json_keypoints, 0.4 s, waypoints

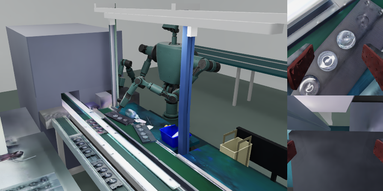R 323 -408 105, 28 1 -96, 3 -100 0, 86. L 478 -65 85, 42 -34 -85, -62 -78 1, 52. Camera 1325 1549 863, -52 -78 -34, -83 55 0
{"right": {"points": [289.8, -409.2, 220.4, 321.4, -355.2, 105.1, 324.9, -461.2, 105.2]}, "left": {"points": [428.1, -24.3, 186.3, 455.5, -92.8, 85.1, 500.3, -36.5, 84.7]}}

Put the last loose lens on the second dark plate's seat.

{"left": {"points": [357.5, 109.8, 174.5, 400.1, 40.1, 79.8, 438.3, 99.9, 79.6]}}
